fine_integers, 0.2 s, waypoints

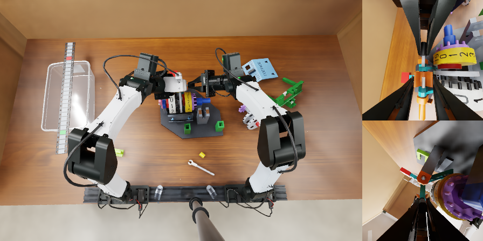R 417 -24 148, 19 85 -49, -89 -5 -45, 14. L 411 45 154, 36 -57 -74, -92 -7 -39, 37. Camera 29 18 894, 30 0 -95, -1 -100 -1
41720,-2410,14821,-17160,12489,4863,1449,41068,4456,15404,19293,-20446,10556,3663

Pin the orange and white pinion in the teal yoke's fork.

41424,-1320,14908,-17162,12302,4886,0,41053,4456,15389,19292,-20443,10548,0
